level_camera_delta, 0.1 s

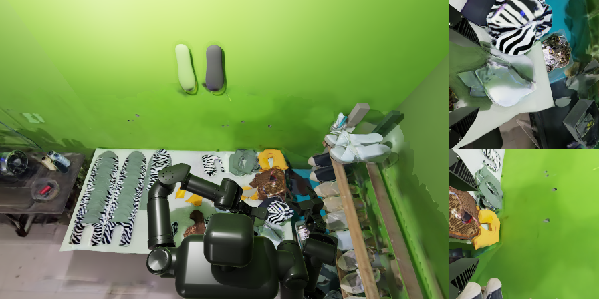R 357 1094 450, -24 26 94, 97 1 24, 94. L 190 1252 302, 53 83 -18, -31 -2 -95, 87. Camera 1328, 1 85 52, 100 -1 0

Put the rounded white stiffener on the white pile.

L467479536508509513507
